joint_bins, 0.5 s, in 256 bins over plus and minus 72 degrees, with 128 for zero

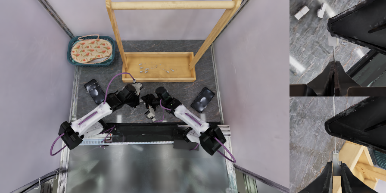R joints 44 85 49 -10 -41 -103, 216 35 138, -9 84 -53, 30 53 79, 8. L joints -42 73 54 -37 13 -23, 189 64 137, 25 -53 -81, -44 -81 39, 0. Camera 47 10 1004, 21 2 -98, 9 -100 0

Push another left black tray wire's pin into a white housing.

128 128 128 128 127 127 0 127 128 128 128 127 127 51
